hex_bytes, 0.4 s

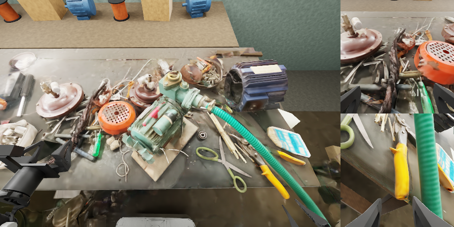R 363 515 -34, -17 46 87, 79 -47 39, 38. L -364 417 133, 0 34 94, 100 1 0, 89. Camera 556, -1 87 50, 100 1 0

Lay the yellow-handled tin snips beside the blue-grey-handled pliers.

7DF7EF94480181080D9D0800800800800800800036
